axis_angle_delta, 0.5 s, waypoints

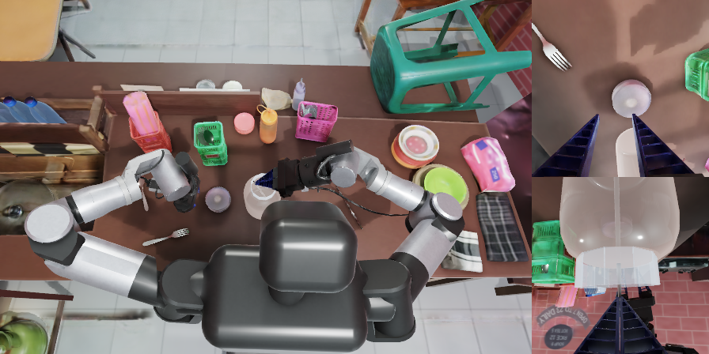R 326 67 210, 0 81 -59, -100 0 0, 3. L 294 276 142, 10 1 -99, 98 -18 10, 43. Camera -18 41 1144, 37 0 -93, 2 -100 1

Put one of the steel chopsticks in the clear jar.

right position: -0.1 0.0 -2.9; rotation: 0.51 0.79 0.34 0.1; gripper: 0.0
left position: 0.0 0.0 0.0; gripper: 4.3
